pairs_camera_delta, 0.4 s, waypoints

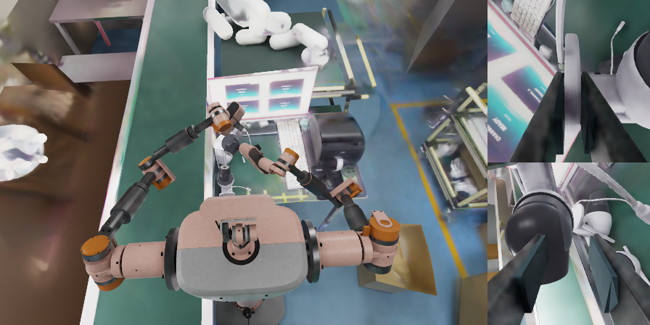R -5 -49 1218, -46 -28 84, 58 62 52, 31. L -26 -170 1257, 27 9 96, -61 79 10, 8. Camera 1309, -3 -50 -87

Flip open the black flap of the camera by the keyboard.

R: position x=+4 y=-19 z=-30 rotation rx=+8.8 ry=+1.3 rz=-1.9 grip=+1 | L: position x=+0 y=+1 z=+0 rotation rx=-0.3 ry=+0.0 rz=-0.2 grip=-8
